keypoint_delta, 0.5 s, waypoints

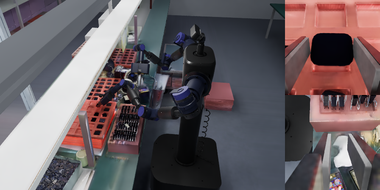R -30 1137 1846, -8 82 -57, -99 0 15, 16. L -356 1220 1649, -67 73 10, 15 0 99, 43. Camera 1277, 0 56 83, 100 0 0

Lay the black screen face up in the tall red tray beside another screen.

R500500500496500501504500499 L497514496498500493500500508
